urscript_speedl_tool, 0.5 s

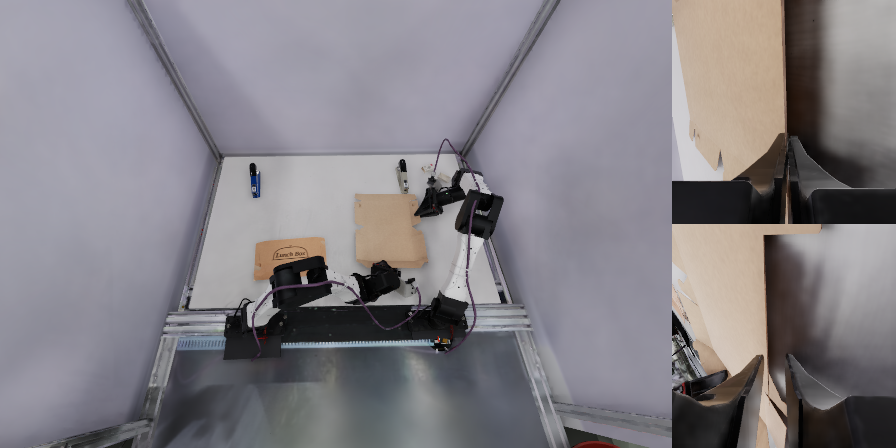R 340 932 567, -78 62 6, 62 78 0, 17. L 182 936 350, 56 51 66, 1 79 -61, 2. Camera 951, 0 87 49, 100 0 0

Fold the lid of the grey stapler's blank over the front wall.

speedl(in_tool([0.004, 0.001, 0.003, 0.01, 0.11, 0.01]), a=5) # right
rq_move(255) # right
speedl(in_tool([0.000, 0.001, 0.001, 0.00, 0.00, 0.00]), a=5) # left
rq_move(255) # left
